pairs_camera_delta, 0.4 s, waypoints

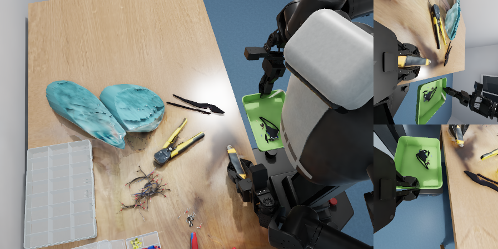R 302 -117 1308, -15 71 69, -20 -71 68, 2. L 175 135 1151, -24 -50 83, 96 -26 13, 31. Camera 1102, 0 -45 -89

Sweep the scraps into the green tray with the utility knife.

R: position x=-42 y=-110 z=-20 rotation rx=+0.8 ry=-0.2 rz=-0.3 grip=-2 | L: position x=+0 y=-1 z=+0 rotation rx=+0.1 ry=+0.0 rz=+0.1 grip=-31
